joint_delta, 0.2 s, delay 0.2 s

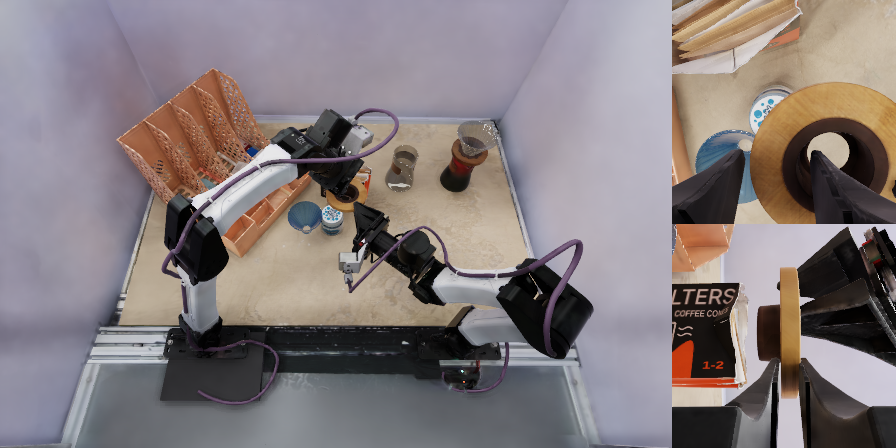R joints 46 73 16 56 -4 -88, 275 -52 204, 64 77 -3, 5 0 100, 12. L joints -42 109 106 -52 0 0, 345 -6 208, 42 -38 -83, -67 -74 0, 45. Camera -187 4 955, 49 -1 -87, 0 -100 1

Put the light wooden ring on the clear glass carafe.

R503503499503508499488 L504512572444504502501
